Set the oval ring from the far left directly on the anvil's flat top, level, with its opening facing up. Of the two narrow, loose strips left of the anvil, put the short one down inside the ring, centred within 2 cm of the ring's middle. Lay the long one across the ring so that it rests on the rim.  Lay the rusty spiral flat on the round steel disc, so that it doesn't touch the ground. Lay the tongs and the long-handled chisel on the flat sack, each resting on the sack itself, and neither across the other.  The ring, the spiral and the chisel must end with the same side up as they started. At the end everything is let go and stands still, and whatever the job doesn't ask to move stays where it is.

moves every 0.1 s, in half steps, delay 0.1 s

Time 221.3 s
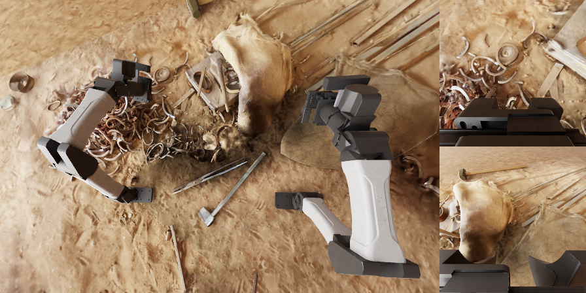C579 R565649305501569573600499499074 L399681338501590544596511475020

L503482484512468488500
L503482484512468488500
L502480486512468488500
L502482486510468487500
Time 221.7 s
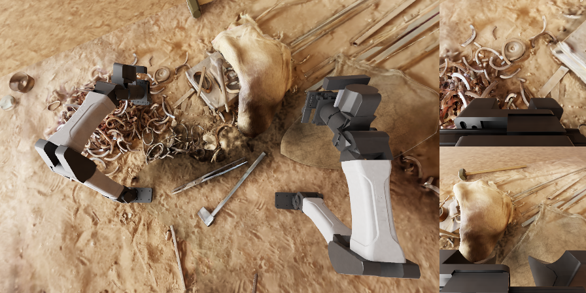C579 R565649305501569573600499499074 L398682335497590544599508490020

L504480491511476489500
L503482488511476489500
L502484486510474491500
L503482488510478491500
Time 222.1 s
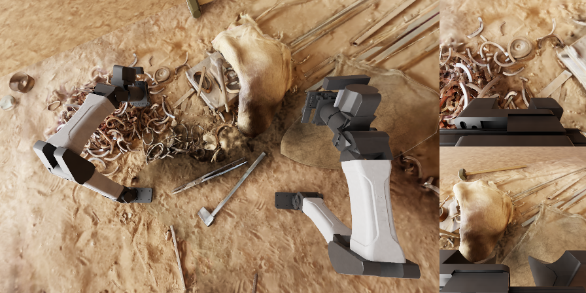C579 R565649305501569573600499499074 L398683333494590544600506502020

L502482490510478491500
L503482488508478491500
L503482488509484493500
L504482491509490493500
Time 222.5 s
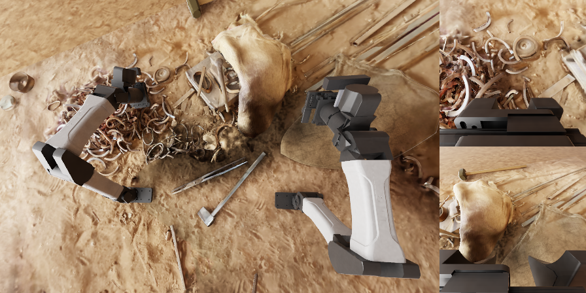C579 R565649305501569573600499499074 L397683332491590543599504512020

L504480491509494495500
L506480496509496495500
L506480496509496495500
L506480496509496495500
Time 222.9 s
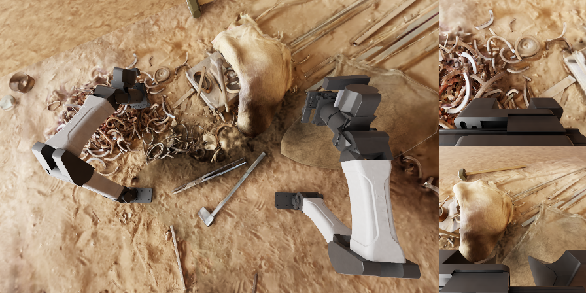C579 R565649305501569573600499499074 L397683331491590543599504514020

L505482498508498497500
L506486500508500497500
L503496503
L502504501
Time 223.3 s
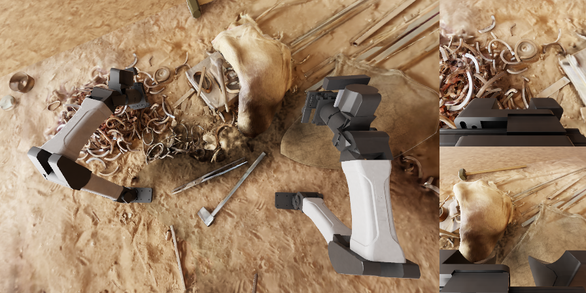C579 R565649305501569573600499499074 L398680331492588547599501515020

L500506500
L500504500
L498504499
hold
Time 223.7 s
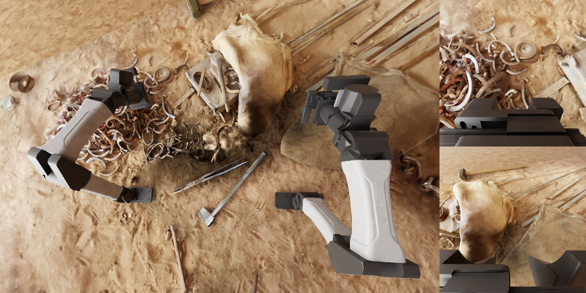C579 R565649305501569573600499499074 L398680331492588548599501515020

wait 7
L501514503494494500494
L504528506490486498494
L504538510487482499493
L505546515484478497500
L503544512483478499495
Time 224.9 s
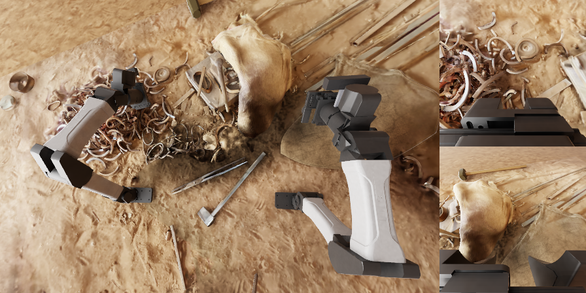C579 R565649305501569573600499499074 L399684332491589545598500520007

L503540512486476498500
L501536509489480500500
L497534507491484501506
L496530505493488501505
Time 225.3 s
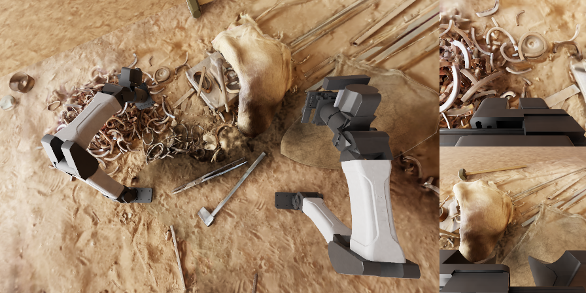C579 R565649305501569573600499499074 L400690333489592539596500528001

L498528506495492502505
L498528506497494503505
L495530507497494503505
L495532507497496503505
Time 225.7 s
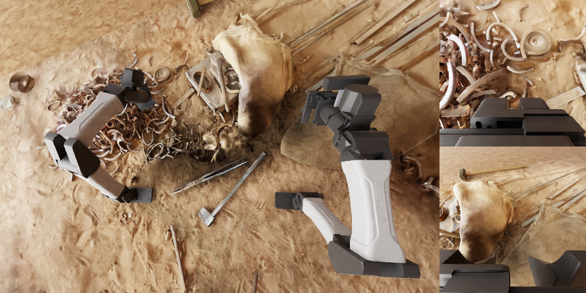C579 R565649305501569573600499499074 L400692333488592537595500530001

L495534507497496503505
L496536505497496503505
L495536502497496503505
L496538500497496503505
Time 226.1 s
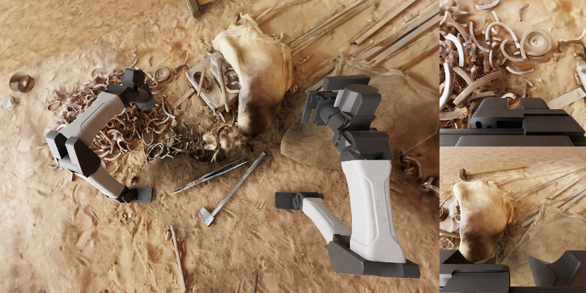C579 R565649305501569573600499499074 L400693334488592537595500531001

L496538500497496503505
L495536502497496503505
L494536504497496503505
L494532504497496503505
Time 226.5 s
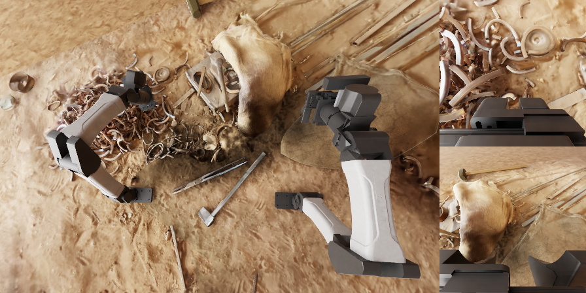C579 R565649305501569573600499499074 L400695333488592537595500531001

L495530502497498503505
L496528500497498503505
L496526500495498502505
L496524500495498502505
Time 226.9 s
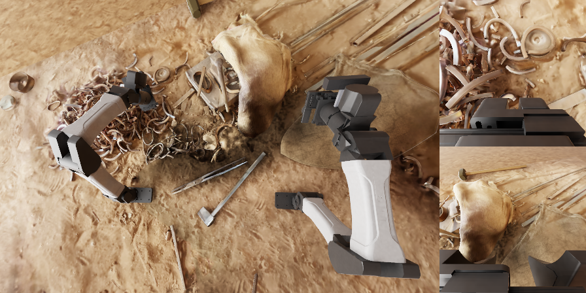C579 R565649305501569573600499499074 L400696334488592538595500531001

L496524500497498503505
L497520501497498503505
L497510503499498502505
L497502503500498500505
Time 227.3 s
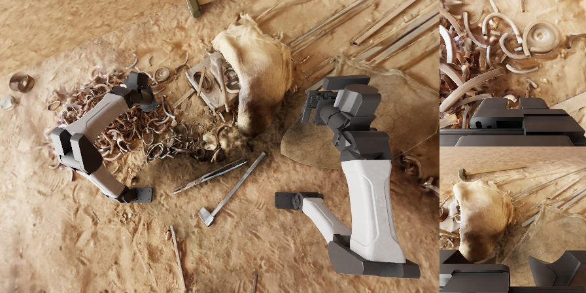C579 R565649305501569573600499499074 L400699333487593536595501531001

L499498502500498500505
L501496503502498501505
L501496503502500501505
L501496503500500500505
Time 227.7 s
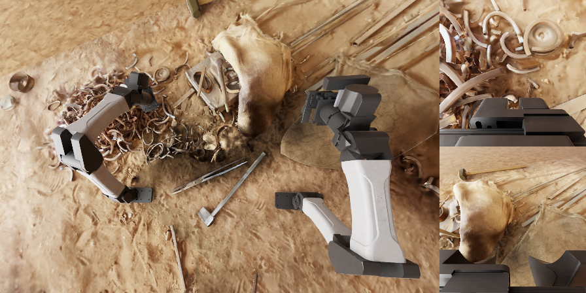C579 R565649305501569573600499499074 L399699333486592535595502532001

L501498503500500500505
L501498503500500500505
L501498503500500500505
L501496503501500498505
L501496503501500498505
L501496503501500498505
L504496502501500498505
L504496502501500498505
L502496501501500498505
L502496501500500500505
L502498501500500500505
L502498501500500500505
L499500497500500500505
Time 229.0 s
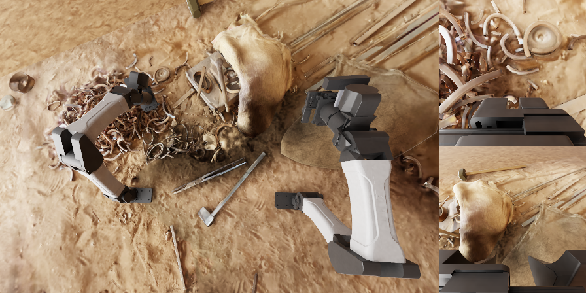C579 R565649305501569573600499499074 L400699334486592536595501532001

L499502497498500499505
L500502496498500499505
L497502501498500499505
L497502507498502499505
L495502513500502500505
L494502515497502501505
L490504513497502501505
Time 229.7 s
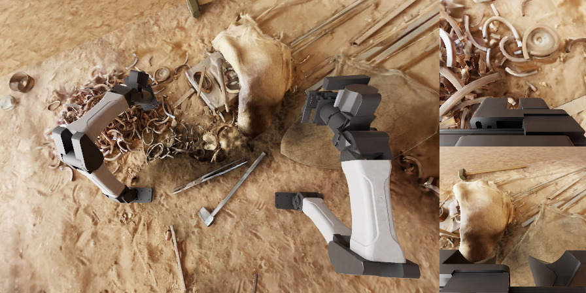C579 R565649305501569573600499499074 L400699336486592537595501533001

L488504512497502501505
L485504509496502500505
L483504508495504502505
L485506509495504502505
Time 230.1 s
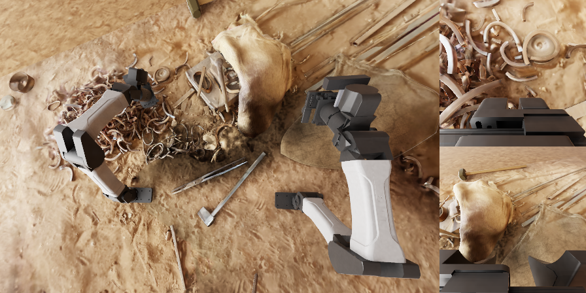C579 R565649305501569573600499499074 L399698339486592538594500534001

L484506506493506501505
L485508505493506501505
L485506505493506501505
L487506505494506500505
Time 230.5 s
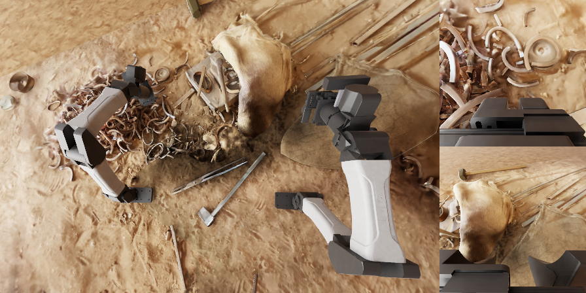C579 R565649305501569573600499499074 L397698342485591538594501535001

L489506506494506500505
L491506501494506500505
L495508496494506500505
L498508490494508500505
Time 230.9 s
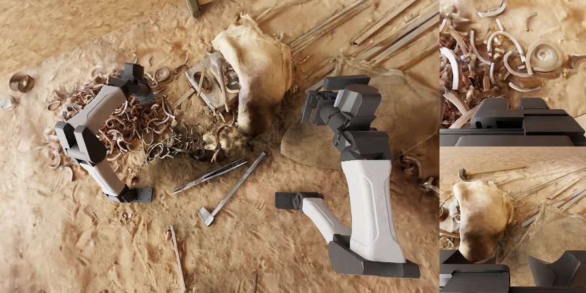C579 R565649305501569573600499499074 L395698344485591538594501535001

L499508491494508500505
L499508491494506500505
L499508491494506500505
L499506491494506500505
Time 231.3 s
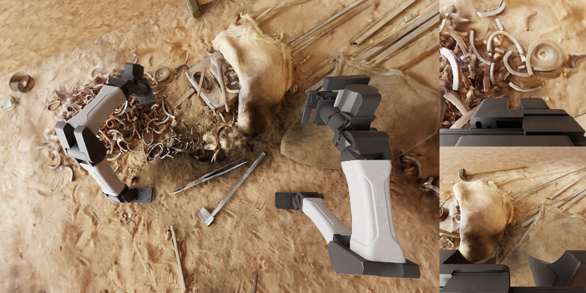C579 R565649305501569573600499499074 L395698344485592537594501534001

L498504495496504500505
L499500497498502499505
L500498500500500500505
L499498502502500501505
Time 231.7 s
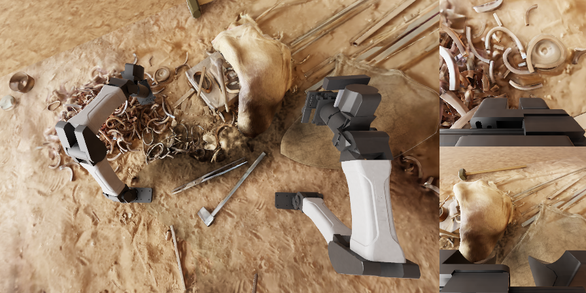C579 R565649305501569573600499499074 L395699342486592535595502532001

L501498503502500501505
L501498503502500501505
L503490499502500501505
L503480497500500500505
L505474493501500498505
L508468492503500499505
L511470483503500499505
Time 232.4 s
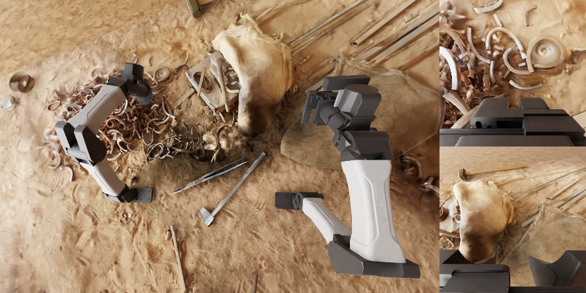C579 R565649305501569573600499499074 L395699342486593535595502532001

L513466479503498499505
L515466474504498500505
L520466469505498498505
L524468464505498498505
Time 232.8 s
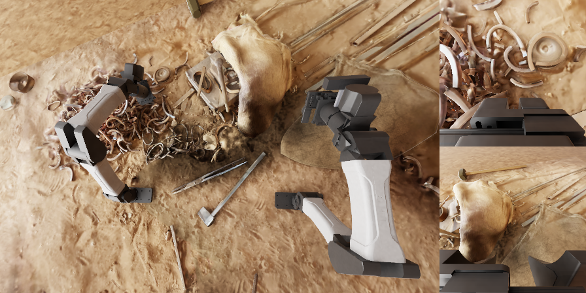C579 R565649305501569573600499499074 L395698341486593533595503532001

L524472464505498498505
L520480469505496498505
L518484473507496499505
L515488480507496499505
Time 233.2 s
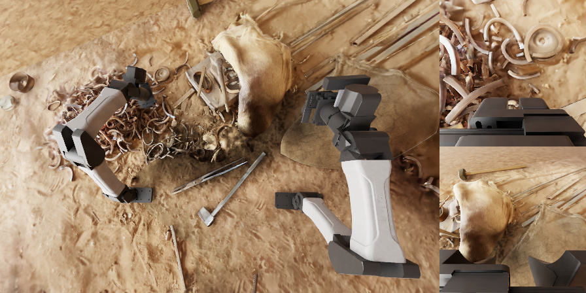C579 R565649305501569573600499499074 L397698336486594532595504530001

L511488489510496498505
L511488500512496498505
L509488504514494497505
L508488506514494497505
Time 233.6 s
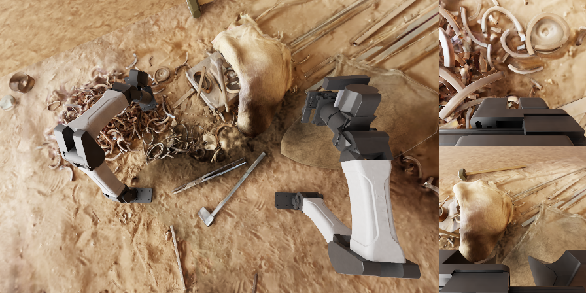C579 R565649305501569573600499499074 L398700333486594530595504530001

L509490504514496497505
L509488504513496499505
L508490506512496498505
L508492506512496498505
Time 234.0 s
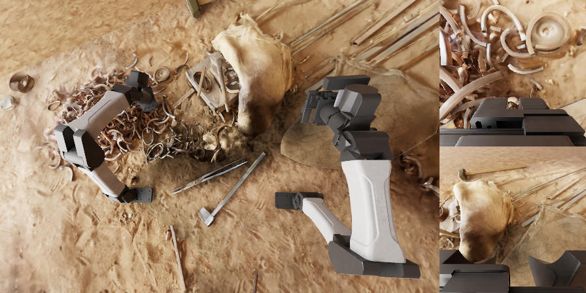C579 R565649305501569573600499499074 L398701333486594531595504530001

L507494505512496498505
L507498503511496500505
L506498500509496499505
L506498500509496499505
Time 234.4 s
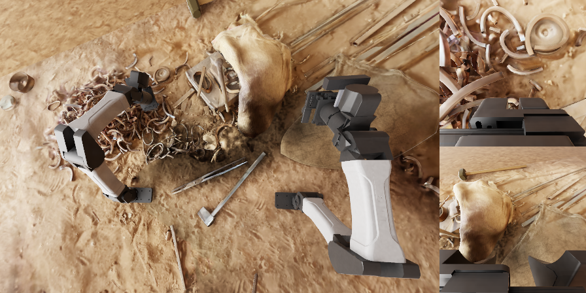C579 R565649305501569573600499499074 L398701334487594532595503531001

L506498500509496499505
L506498500509496499505
L506498500509496499505
L506498500509496499505
L506498500507496499505
L506498500504498500505
L506498500503498499505
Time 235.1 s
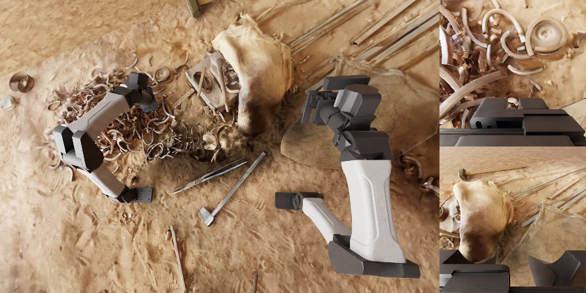C579 R565649305501569573600499499074 L398701334486593535595502532001

L506498500503500499505
L504498500501500498505
L504498502501500498505
L504498502501500498505
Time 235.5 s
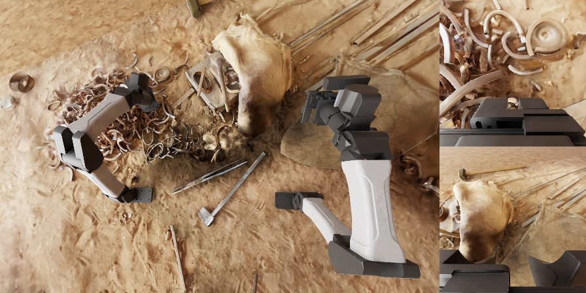C579 R565649305501569573600499499074 L398701334485592535594503533001

L504498500501500498505
L504498502501500498505
L504498502501500498505
L504498502500502500505
L498498499498502499505
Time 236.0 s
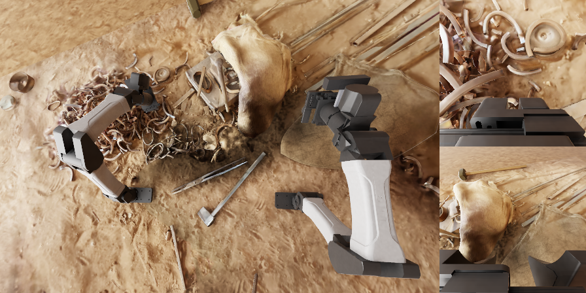C579 R565649305501569573600499499074 L399701334486592536594502533001

L493498497497500501505
L490500498497500501505
L490498498497500501505
L492498499497500501505
L494500498497500501505
L495500496497500501505
L494498498497500501505
L494498498497500501505
L496498498499500502505
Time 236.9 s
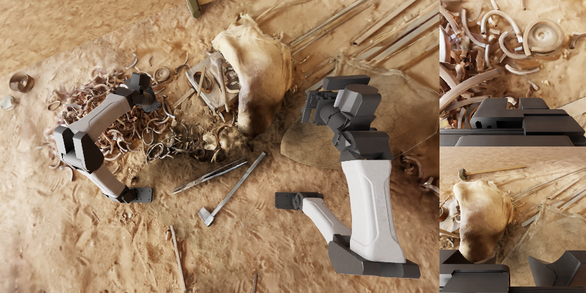C579 R565649305501569573600499499074 L400701334486592536595501532001

L497498501499500502505
L498498499499500502505
L496498505500502500505
L493498510500500500505
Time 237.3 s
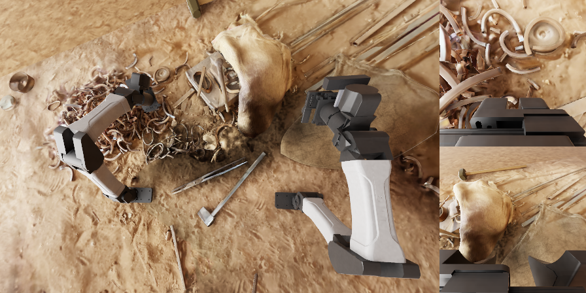C579 R565649305501569573600499499074 L400701334486592535595502532001

L492498514500500500505
L493500521502502501505
L495504522502502501505
L496512520499502502505
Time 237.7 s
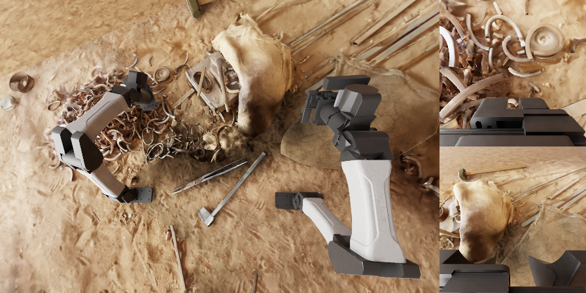C579 R565649305501569573600499499074 L398699336486592536594501533001

L495518517497502501505
L493522517496502500505
L492522514495502502505
L491520516495502502505
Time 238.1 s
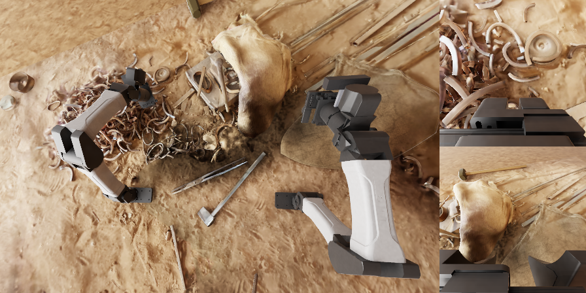C579 R565649305501569573600499499074 L397698338486592538594501533001

L493520517497502501505
L494520515497502501505
L494520515496502500505
L493520517496502500505
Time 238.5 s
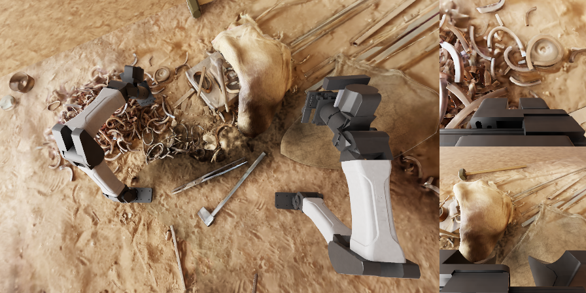C579 R565649305501569573600499499074 L395698341486592537594501533001

L497522512496502500505
L498522506496502500505
L502524501495502502505
L504524502497502501505
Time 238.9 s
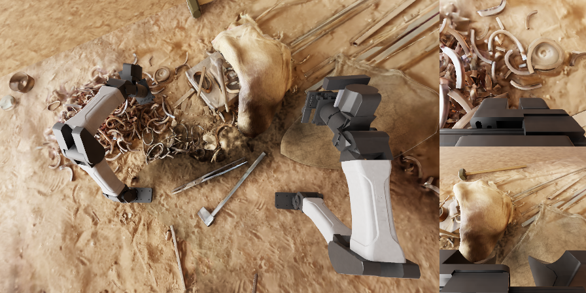C579 R565649305501569573600499499074 L394698342486592537594501533001

L504522502497502501505
L504522502497502501505
L503520503497502501505
L503514503500502500505
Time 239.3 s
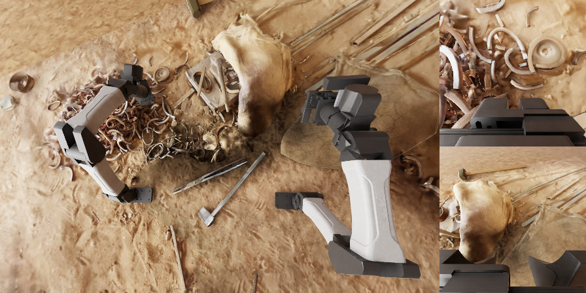C579 R565649305501569573600499499074 L394700342486592535594502533001

L504504506502502501505
L504496506504500500505
L503496508504500500505
L501496507503500499505
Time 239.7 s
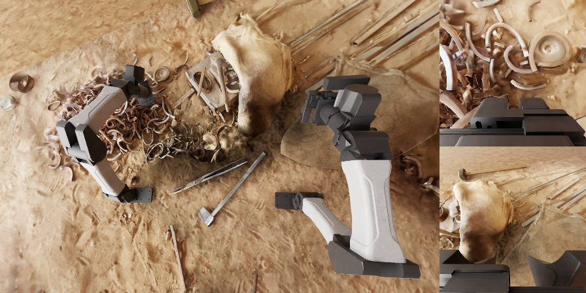C579 R565649305501569573600499499074 L394701342486593534595503532001

L500496504503500499505
L500496504503500499505
L501496503503500499505
L501498503500500500505
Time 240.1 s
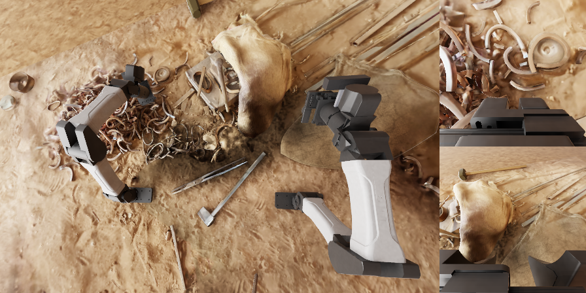C579 R565649305501569573600499499074 L394701342486592535595502532001

L500498500500500500505
L499498497500500500505
L500490496500500500505
L502482494500500500505
L504474491500500500505
L503466488500500500505
L506462481500500500505
L511460474500500500505
L516458468500500500505
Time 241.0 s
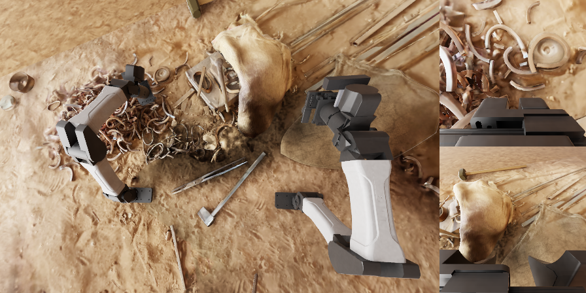C579 R565649305501569573600499499074 L394701342486593535595502532001

L521462461501498498505
L521470455500498500505
L517480449498496499505
L513490453497496501505
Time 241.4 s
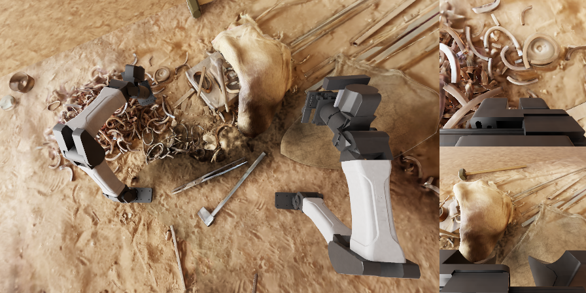C579 R565649305501569573600499499074 L397697340487592537595501530001

L511492459497496501505
L508494471500494500505
L506496476502494501505
L503496482504494500505
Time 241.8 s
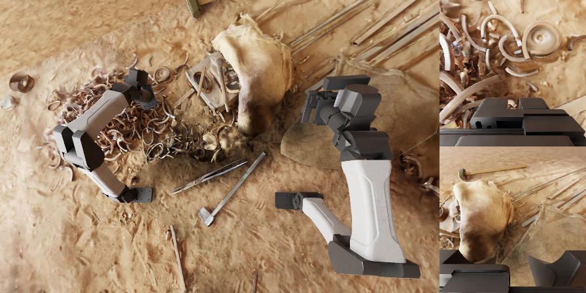C579 R565649305501569573600499499074 L399699335487593534595502530001

L503496488506494500505
L501496492506494500505
L500500494504494500505
L499502493504496500505
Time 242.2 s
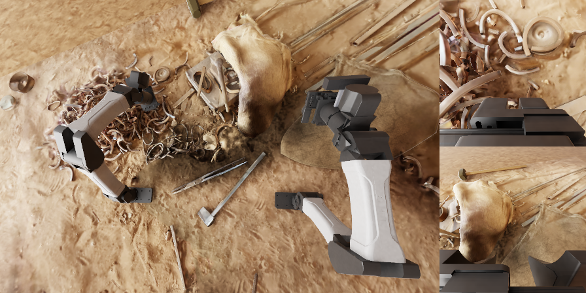C579 R565649305501569573600499499074 L399700334487593534595502530001

L499506493504496502505
L499506493504496502505
L499506493504496502505
L499506493504496502505
